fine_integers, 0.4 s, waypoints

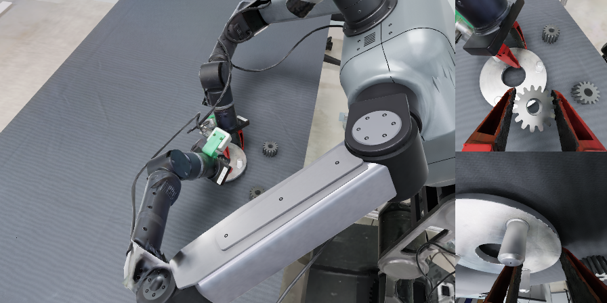R 280 -49 26, -27 21 -94, -62 -79 0, 44. L 288 53 79, -28 -66 -70, -92 39 0, 42. Camera 122 614 829, 17 -62 -77, -97 -26 0
28009,-4926,2573,-28237,9708,4951,4394,28767,5285,7898,13330,-20154,5693,4197

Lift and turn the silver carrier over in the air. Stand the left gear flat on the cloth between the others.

28447,-5472,3489,-28208,9563,4983,2014,26531,5483,7589,13387,-20105,5650,1986
